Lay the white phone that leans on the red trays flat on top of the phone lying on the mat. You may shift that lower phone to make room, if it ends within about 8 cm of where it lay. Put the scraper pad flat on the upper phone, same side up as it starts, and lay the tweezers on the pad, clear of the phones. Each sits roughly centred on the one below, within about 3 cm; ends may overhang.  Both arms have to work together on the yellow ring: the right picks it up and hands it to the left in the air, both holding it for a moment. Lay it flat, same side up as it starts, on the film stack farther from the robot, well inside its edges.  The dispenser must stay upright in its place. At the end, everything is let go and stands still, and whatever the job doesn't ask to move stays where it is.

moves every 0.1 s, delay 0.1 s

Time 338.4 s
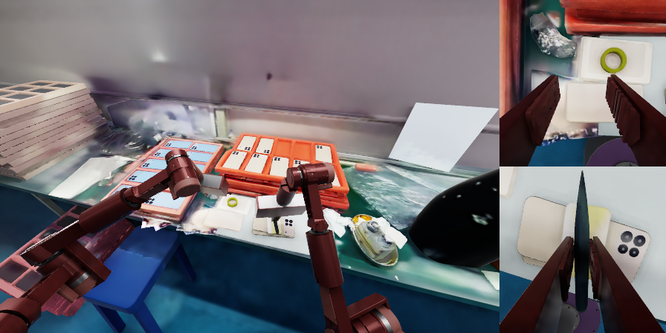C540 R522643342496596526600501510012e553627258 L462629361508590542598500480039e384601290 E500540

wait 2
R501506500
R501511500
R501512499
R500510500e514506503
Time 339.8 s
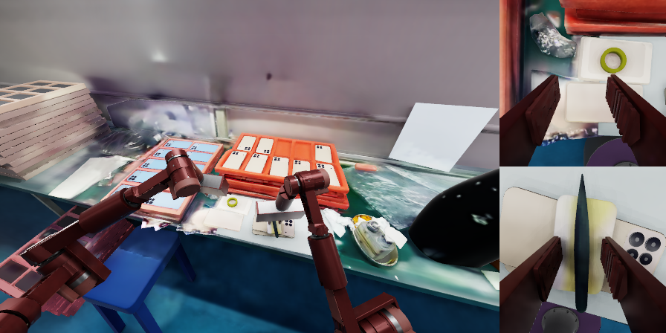C540 R523650343497596527600500509033e560631259 L462629361508590542598500480039e384601290 E500540

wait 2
R500494500
R500488500
R500486500
R500486500
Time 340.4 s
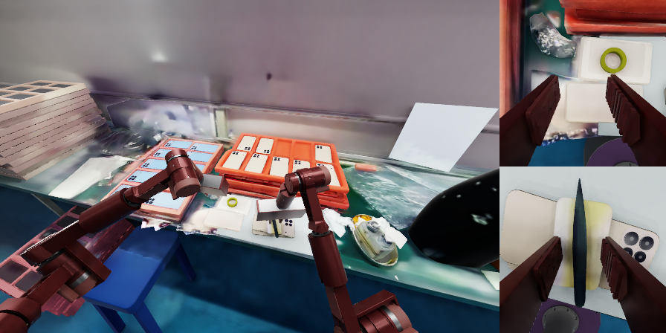C540 R523648343498596526600500509033e560630260 L462629361508590542598500480039e384601290 E500540

R500486500
R500490500e504496508
R500496500e505499506
hold
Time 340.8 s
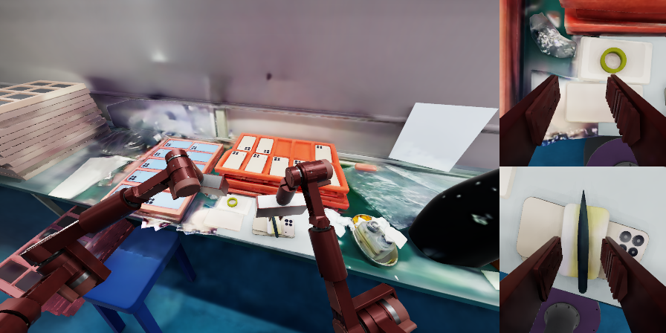C540 R522643342497597526600501509033e559628263 L462629361508590542598500480039e384601290 E500540

hold
hold
R505496500501500500500e502502499
R518489497504500499500e509506496
R530482492507500499500e516511493
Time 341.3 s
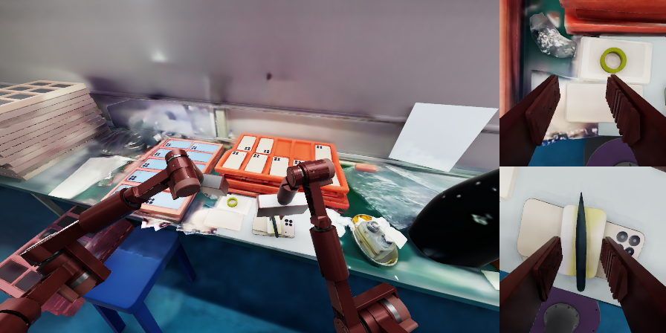C540 R524641342497596528600500509033e561628263 L461629361508590542598500480039e384601290 E500540

R536479487509500498500e519513491
R534482486508500498500e517512491
R522488490505500499500e511507494
R509496496e504502498
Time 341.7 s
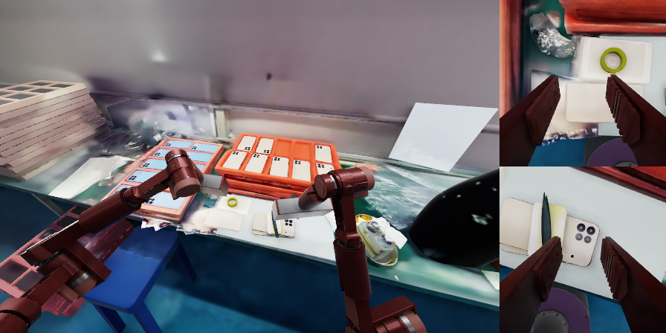C540 R538633337499592539600497509033e567633259 L462629361508590542598500480039e384601290 E500540

hold
hold
hold
hold
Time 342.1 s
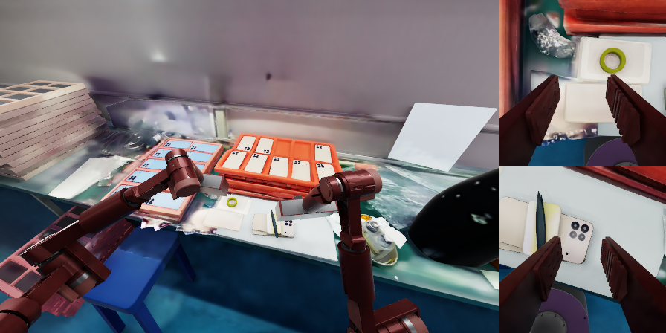C540 R539633337499592539600497509033e568634259 L462629361508590542598500480039e384601290 E500540

hold
hold
hold
hold
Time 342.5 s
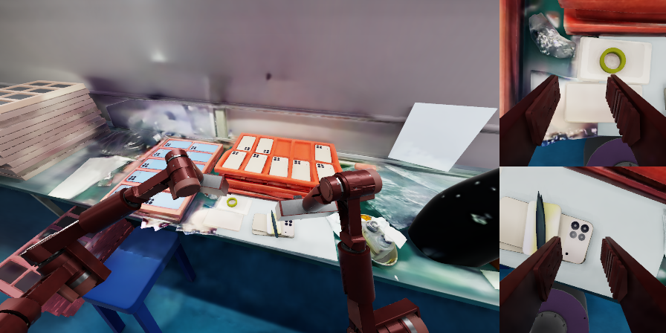C540 R539633337499592539600497509033e568634259 L462629361508590542598500480039e384601290 E500540

hold
hold
hold
hold
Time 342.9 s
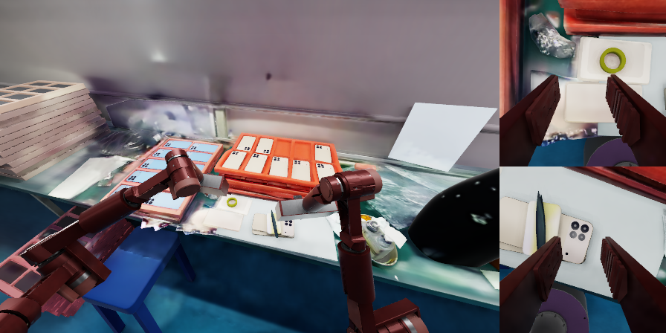C540 R539633337499592539600497509033e568634259 L462629361508590542598500480039e384601290 E500540

hold
hold
hold
hold
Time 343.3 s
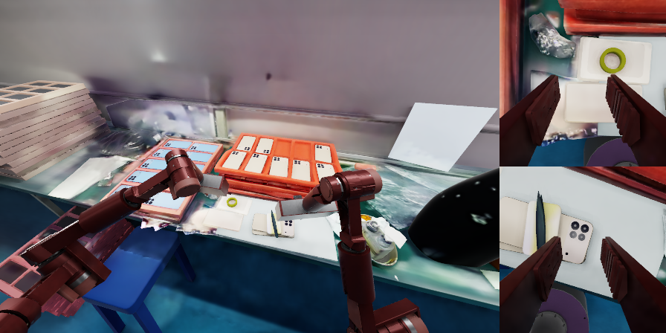C540 R539633337499592539600497509033e568634259 L462629361508590542598500480039e384601290 E500540

done
